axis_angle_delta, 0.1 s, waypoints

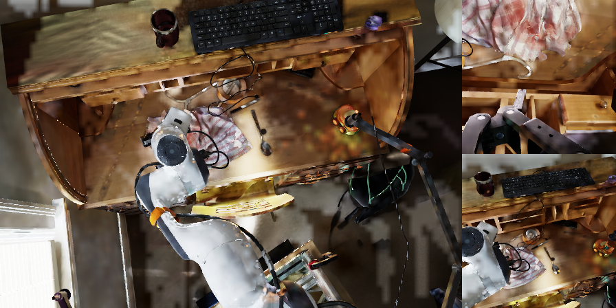R 673 -37 307, 46 -3 -89, 20 98 7, 88. Camera 291 -42 1385, 19 -12 -98, -54 -84 0

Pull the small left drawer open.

position: 8.7 6.3 -3.0; rotation: 0.13 -0.86 -0.49 11.4
